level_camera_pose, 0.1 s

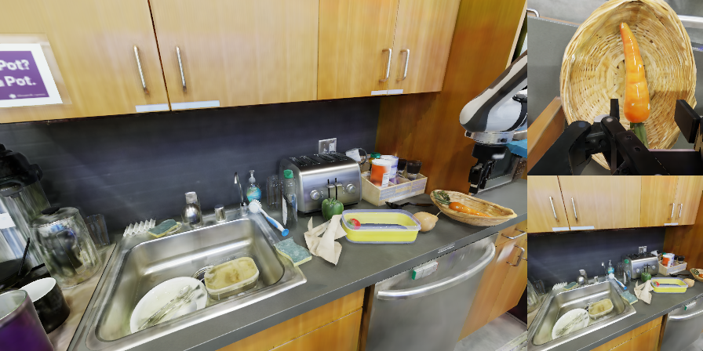R 736 348 687, 3 100 2, -86 3 -50, 56. Camera 485, -2 34 94, 100 6 0
R684587422503600502414503450056

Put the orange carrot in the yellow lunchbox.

R681589426500600500421500439056
